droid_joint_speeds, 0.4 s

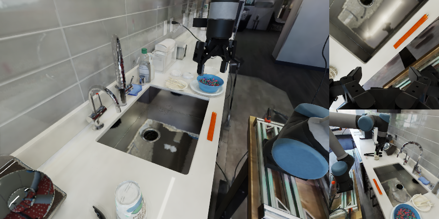R joints -202 -111 114 -87 -87 22, 346 21 315, -7 9 -99, -69 -72 -2, 85. Camera 306 551 532, 28 -74 -61, -92 -39 5

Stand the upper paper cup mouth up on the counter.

[0.17, 0.69, -0.09, 0.11, 0.74, 0.18, 0.00]
